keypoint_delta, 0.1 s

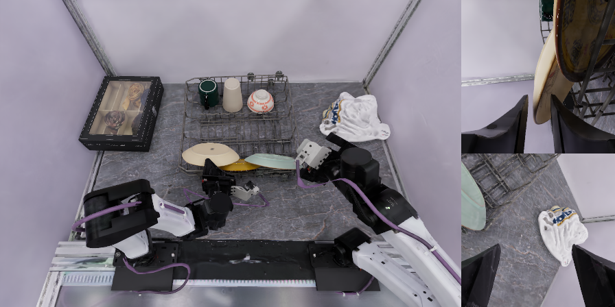R 249 628 356, -25 43 87, 52 -70 49, 85. L -85 712 364, 6 11 99, -3 99 -11, 24. Camera 853, -2 87 49, 100 3 0

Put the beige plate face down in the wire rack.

R500500500 L491507474503507498500498500
